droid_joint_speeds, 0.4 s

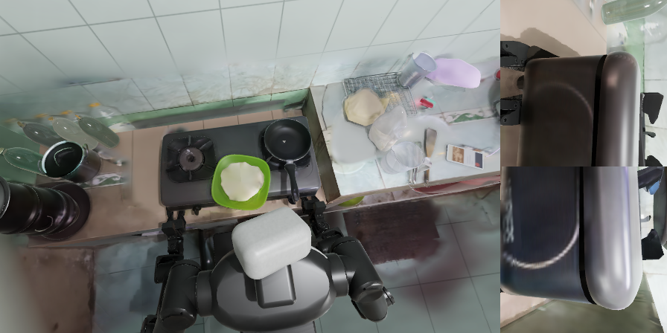R joints 33 -23 10 -96 -19 -17 -9, 351 -275 32, 94 3 -35, 3 -100 -1, 25. L joints 39 25 3 -96 27 -15 4, 340 388 39, 93 7 -36, 7 -100 -1, 26. Camera 119 37 1236, 29 -4 -96, -13 -99 0

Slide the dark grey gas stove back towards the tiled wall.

[-0.18, 0.02, 0.03, 0.03, 0.01, 0.12, 0.07, 0.89, -0.16, 0.06, 0.02, 0.09, 0.07, 0.09, -0.06, 0.89]
